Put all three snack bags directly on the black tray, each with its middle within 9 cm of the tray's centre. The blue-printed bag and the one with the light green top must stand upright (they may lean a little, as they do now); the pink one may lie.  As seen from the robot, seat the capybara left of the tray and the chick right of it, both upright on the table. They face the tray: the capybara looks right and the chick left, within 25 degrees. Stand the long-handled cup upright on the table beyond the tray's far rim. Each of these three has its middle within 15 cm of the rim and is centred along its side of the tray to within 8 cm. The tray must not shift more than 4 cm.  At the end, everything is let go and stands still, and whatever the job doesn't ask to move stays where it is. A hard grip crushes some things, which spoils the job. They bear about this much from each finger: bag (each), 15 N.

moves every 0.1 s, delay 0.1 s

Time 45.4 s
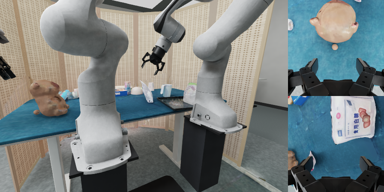C513 R506506462451587499587549501085e601398382 L354510396536591522552500414070e437399361

R471507483500504500500e485495507
R472507483500504500500e483495506
R472508481501503500500
R473508480501503500500
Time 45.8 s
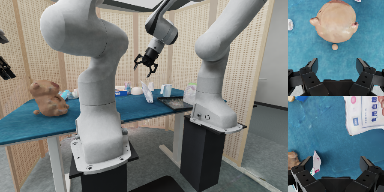C513 R495509455451587501587549497085e596396386 L354510396536591522552500414070e437399361

R473507479500504500500
R474507479500504500500
R474507479500504500500
R475508479500504500500
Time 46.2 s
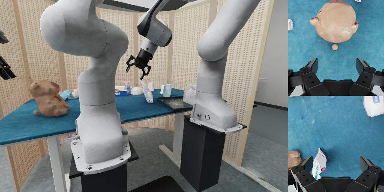C513 R484512446452588504587548492085e589394390 L354510396536591522552500414070e437399361

R475508477501503500500
R475507478501504500500
R476507477500504500500
R476507477500503500500
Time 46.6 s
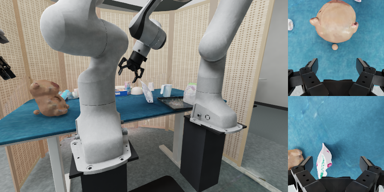C513 R474515436452588506587548488085e580394393 L354510396536591522552500414070e437399361

R476508478500503500500
R477507479500504500500
R486504487
R490503491
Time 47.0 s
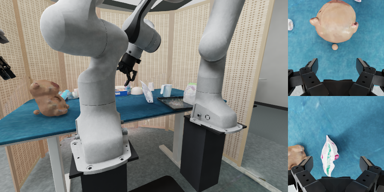C513 R465518427453588508586548484085e572394394 L354510396536591522552500414070e437399361

R490503491501502500500
R491503492
R497501499
R501499503
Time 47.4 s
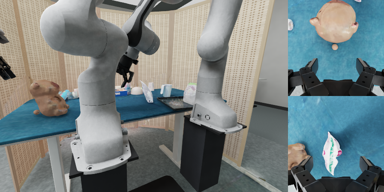C513 R463519424453588510586548483085e570394394 L354510396536591522552500414070e437399361

hold
hold
hold
R492511504496498501500
R486521509493497502500
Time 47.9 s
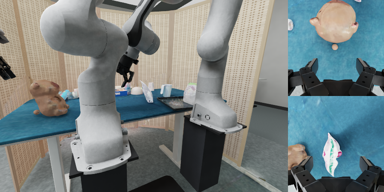C513 R463519425452588508586548483085e567395396 L354510396536591522552500414070e437399361

R485522510494497501500e464506525
R484520511495497501500e468508519
R482520498497499501500
R479523491
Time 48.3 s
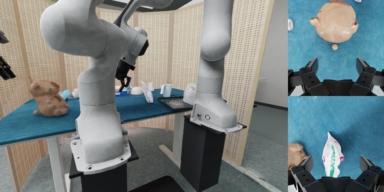C513 R456527427451587499586548482085e555398403 L354510396536591522552500414070e437399361

R479525488
R481525491505503499500
R487520496506504499500
R488517494507503499500
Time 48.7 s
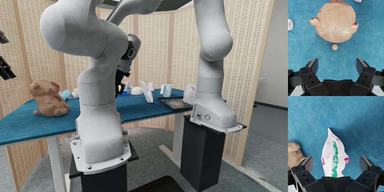C513 R449537423452588504586548482085e541403404 L354510396536591522552500414070e437399361

R491513497505502500500
R494510504503502500500
R498507505501501500484
R499504503500500499484
